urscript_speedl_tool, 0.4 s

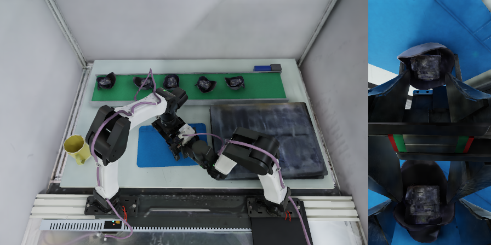R -48 922 441, -66 25 71, 73 -1 69, 76. L -53 892 444, 0 100 1, 75 -1 66, 51. Camera 950, -2 86 50, 100 2 0

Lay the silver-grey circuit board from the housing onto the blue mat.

speedl(in_tool([0.000, 0.000, 0.000, 0.00, 0.00, 0.00]), a=5) # right
rq_move(69) # right
speedl(in_tool([-0.005, 0.000, 0.025, 0.05, -0.04, 0.00]), a=5) # left
rq_move(100) # left
